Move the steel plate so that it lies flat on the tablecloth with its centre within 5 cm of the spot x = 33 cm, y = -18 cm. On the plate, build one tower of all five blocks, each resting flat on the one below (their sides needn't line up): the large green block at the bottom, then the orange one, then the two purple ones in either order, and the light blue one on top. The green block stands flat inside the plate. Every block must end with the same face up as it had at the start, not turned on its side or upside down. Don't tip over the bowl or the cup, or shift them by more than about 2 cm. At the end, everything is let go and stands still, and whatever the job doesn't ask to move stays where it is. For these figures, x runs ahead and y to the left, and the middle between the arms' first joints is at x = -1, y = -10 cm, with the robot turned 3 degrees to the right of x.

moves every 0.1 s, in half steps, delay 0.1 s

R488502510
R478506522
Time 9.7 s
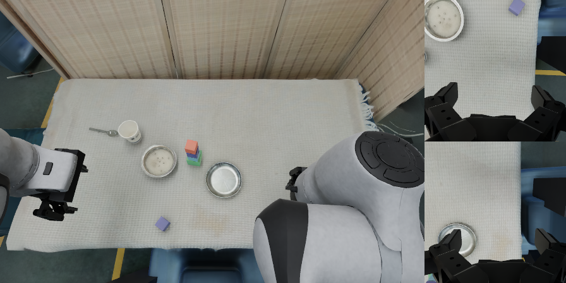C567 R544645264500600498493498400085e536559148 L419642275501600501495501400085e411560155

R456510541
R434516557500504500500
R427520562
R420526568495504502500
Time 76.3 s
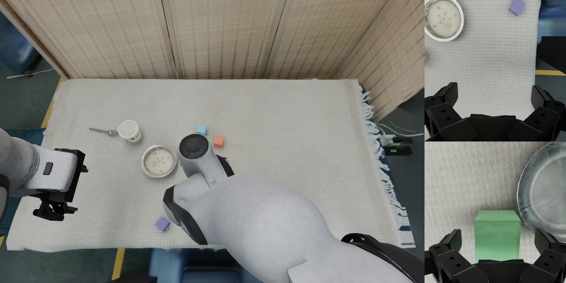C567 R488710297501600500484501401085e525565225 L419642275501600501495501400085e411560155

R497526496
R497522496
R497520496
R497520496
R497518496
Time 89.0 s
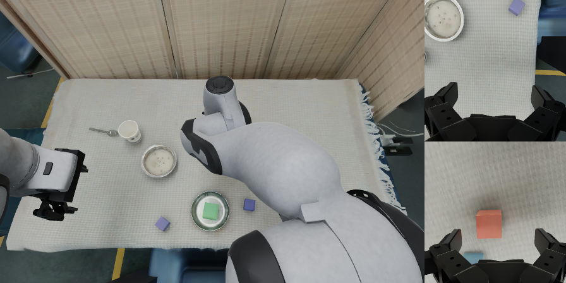C567 R504703335501600501474501404085e529575240 L419642275501600501495501400085e411560155

R505496513496496503500
R503494508496494503500
R502492505496494503500
R503490504496494503500
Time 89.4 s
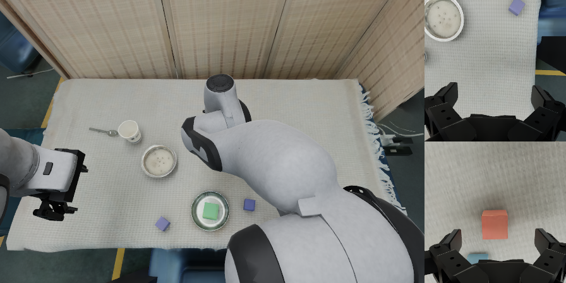C567 R504704337501600501473501404085e529577241 L419642275501600501495501400085e411560155

R502490501496494503500
R502490501496494503500
R502490501
R498492499
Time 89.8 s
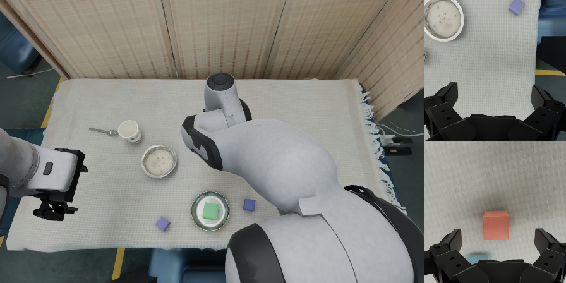C567 R505704338502600500475500403085e530577241 L419642275501600501495501400085e411560155

R495496497
R493498496
R493500496
R495500497
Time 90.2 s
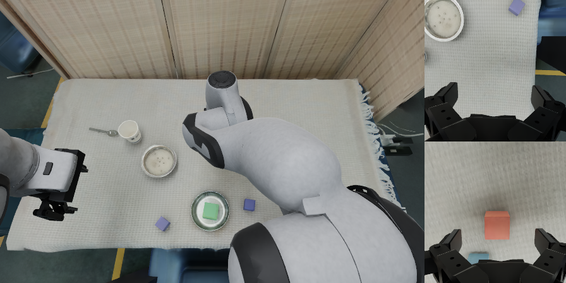C567 R505703338501600499476499403085e530577241 L419642275501600501495501400085e411560155

R497500496
hold
hold
hold
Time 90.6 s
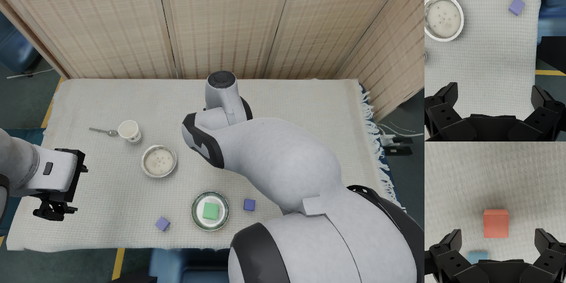C567 R505703338500600499476499403085e530577241 L419642275501600501495501400085e411560155

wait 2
R500510504
R498520513
R499544515
R497566519
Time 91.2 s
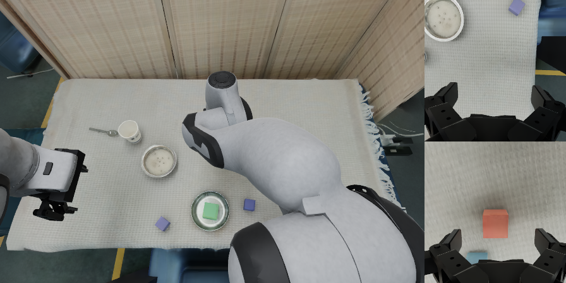C567 R504704337500600498476498403085e530578242 L419642275501600501495501400085e411560155

R499572515
R502572510
R504554511
R505536513505500498500
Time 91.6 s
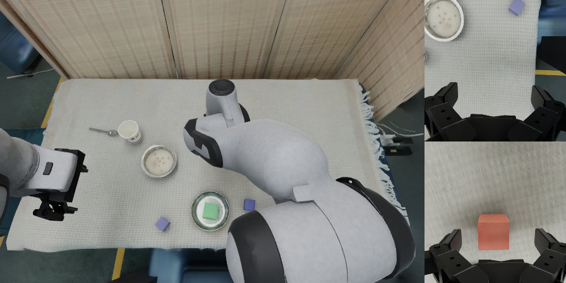C567 R504714336499600497476497403085e530582246 L419642275501600501495501400085e411560155

R505516516506500496500
R505506518506500496500
R504502515506500496460
R504502515506500496460
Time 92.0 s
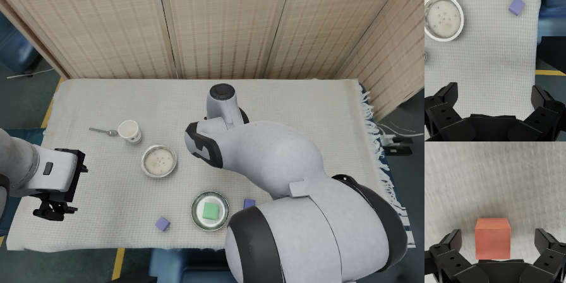C567 R504716337499600497475497403083e530584247 L419642275501600501495501400085e411560155

R504502515506500496460
R505502513504500496460
R504502511504500496460
R503502508502500496460
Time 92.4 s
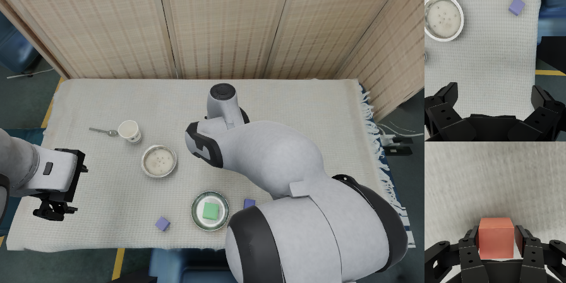C567 R504716338499600499475498403034e530584247 L419642275501600501495501400085e411560155

R502504505502500496467
R501504503501500498467
R501488498501500498467
R502472492
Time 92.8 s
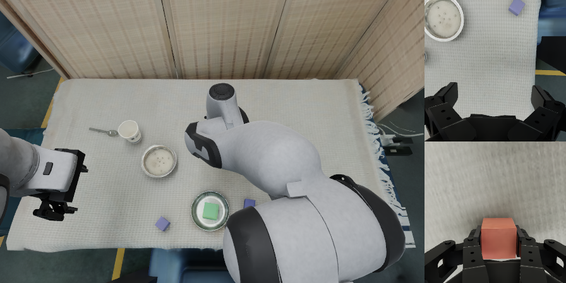C567 R504716338500600499476499403034e529583247 L419642275501600501495501400085e411560155

R497448461
R494424430
R491416400500500500490
R491418378498498499490
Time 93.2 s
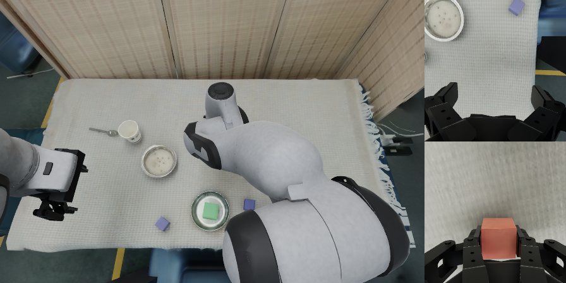C567 R504713337500600500477500403034e529581244 L419642275501600501495501400085e411560155

R491426364
R494446386
R496454386
R494458386499500502490
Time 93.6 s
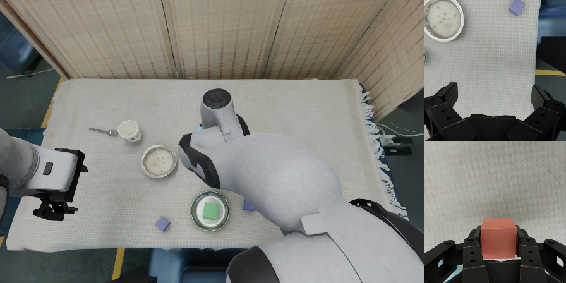C567 R502704323501600500479500402034e529570234 L419642275501600501495501400085e411560155

R493458378
R494462394
R494460390
R492460385501502503490
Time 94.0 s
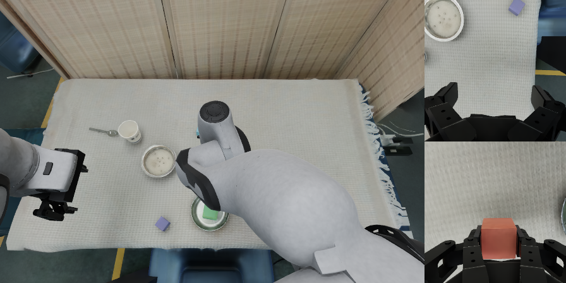C567 R501702313502600500480500402034e529565227 L419642275501600501495501400085e411560155

R490460375500500504490
R493464392
R493466387
R494468386
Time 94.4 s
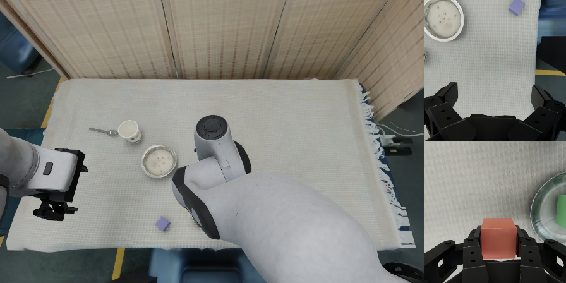C567 R499698302501600500482500402034e529560218 L419642275501600501495501400085e411560155

R494470377499500502490
R497474394
R497480394
R497486398
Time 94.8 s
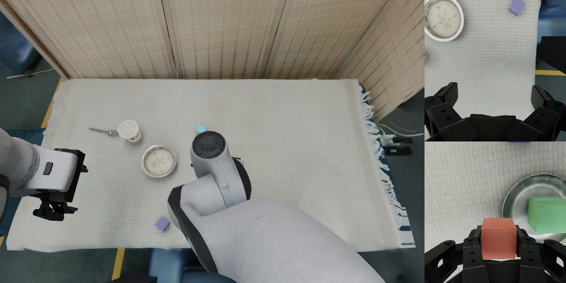C567 R497696290501600499483500401034e530556210 L419642275501600501495501400085e411560155

R498490401
R499492406
R500492418501502503490
R503496430
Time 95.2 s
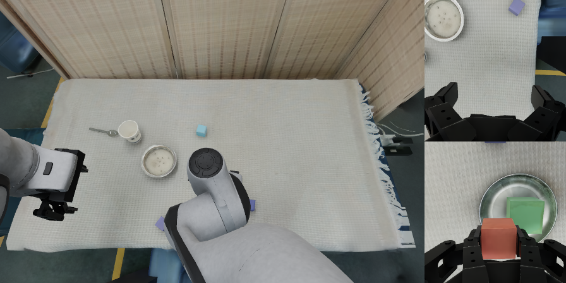C567 R496696280501600499484499401034e530554203 L419642275501600501495501400085e411560155

R507500441
R508504448
R510506453
R506506456
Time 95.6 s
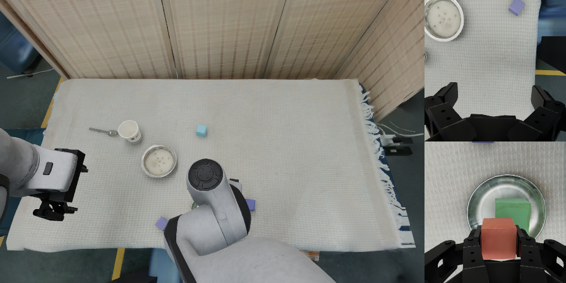C567 R496698276501600500485500401034e530554201 L419642275501600501495501400085e411560155

R505506458
R505506458
R503504462
R503500466
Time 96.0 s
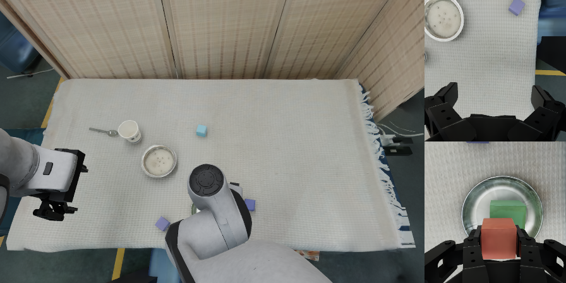C567 R496699274501600500485500401034e530554201 L419642275501600501495501400085e411560155

R504498469
R505496471
R505496471
R505496471
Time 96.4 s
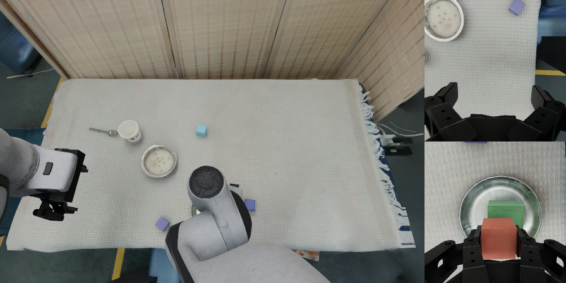C567 R496700273501600500485500401034e529554200 L419642275501600501495501400085e411560155

R505496476
R506492483
R506492492
R505492498
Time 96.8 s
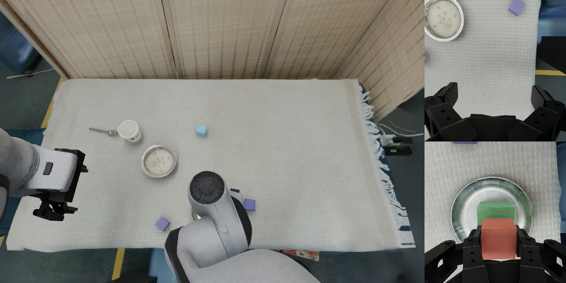C567 R496700269500600499483499401034e530553199 L419642275501600501495501400085e411560155

R505496503
R503500504
R503504504
R501504503
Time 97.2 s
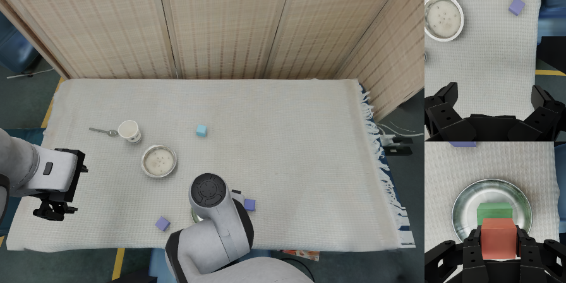C567 R496699269500600501483501402034e530553196 L419642275501600501495501400085e411560155

R499504502
R497504501
R497504501
R497504501
R499504502
R499504502
R499510502
R498516504
R500516504
R500522504
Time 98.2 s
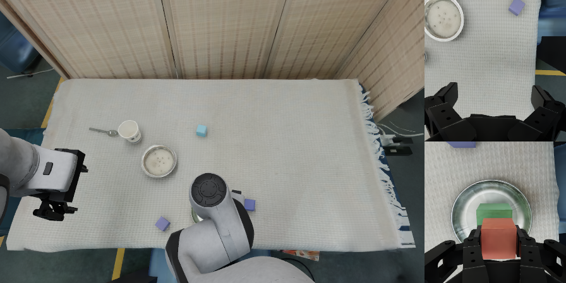C567 R497699269500600500482500402034e530553197 L419642275501600501495501400085e411560155

R498524508
R497522510
R499516511
R498512513
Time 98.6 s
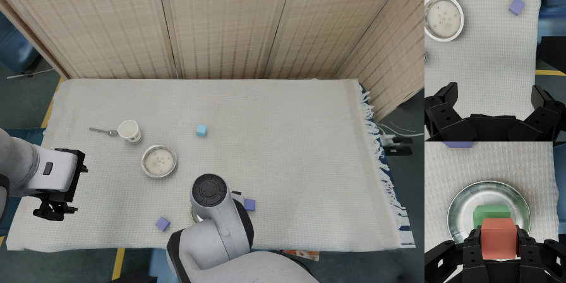C567 R497701268500600499482499402034e530553199 L419642275501600501495501400085e411560155

R498508513
R498506513
R498506513
R499506511
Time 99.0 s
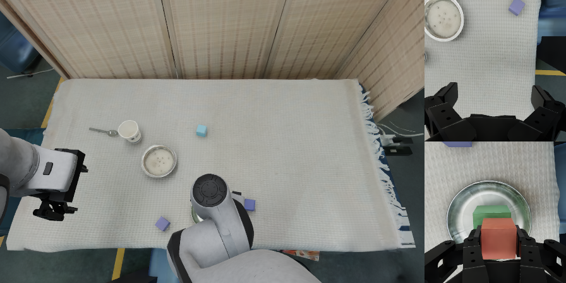C567 R497702269500600499483499402034e529554200 L419642275501600501495501400085e411560155

R498506508
R499504506
R500502504
hold
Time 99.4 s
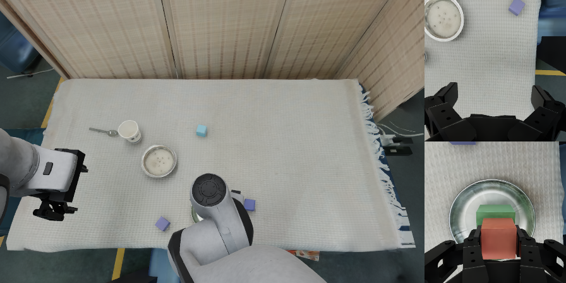C567 R496703270500600500483500401034e529554201 L419642275501600501495501400085e411560155

hold
hold
hold
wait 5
R499498497500500500540
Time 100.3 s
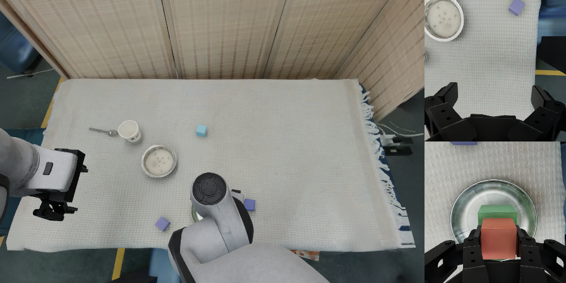C567 R497703270500600500483500402034e529554202 L419642275501600501495501400085e411560155

R499498497500500500540
R499496497500500500540
R499496497500500500540
R502484492500500500531
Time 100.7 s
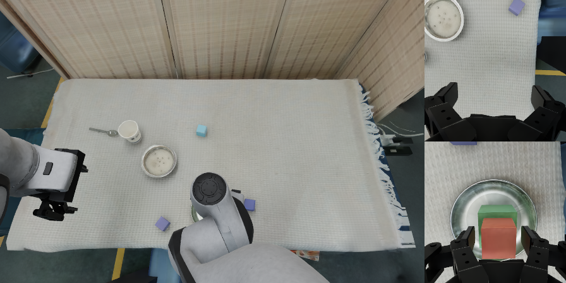C567 R497703270500600500483500402060e529554202 L419642275501600501495501400085e411560155

R504472488500500500519
R516446495500500500507
R529422501
R555428507
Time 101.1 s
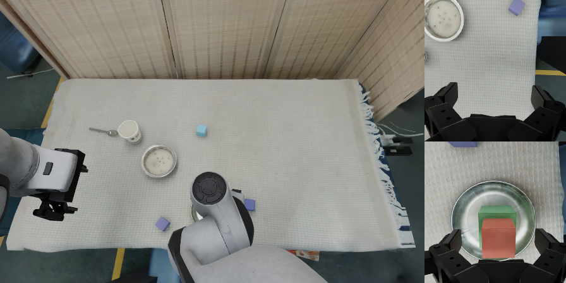C567 R498701270501600499482500402085e530554200 L419642275501600501495501400085e411560155

R577442511
R587466509
R597490503
R598506499
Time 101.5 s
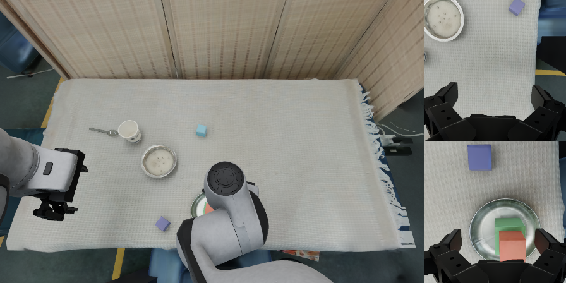C567 R507693274501600501482501402085e533552192 L419642275501600501495501400085e411560155

R593510497
R582516500
R570520503
R556524503
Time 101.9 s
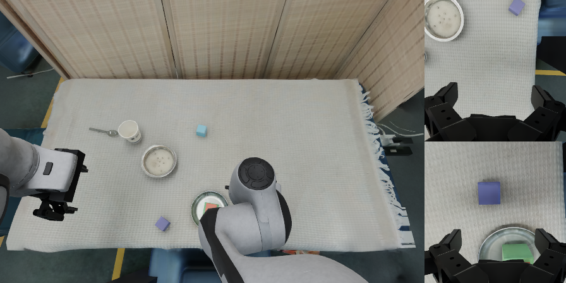C567 R521695275501600499481499402085e535552193 L419642275501600501495501400085e411560155

R546526502
R537528502
R526524502
R521524499
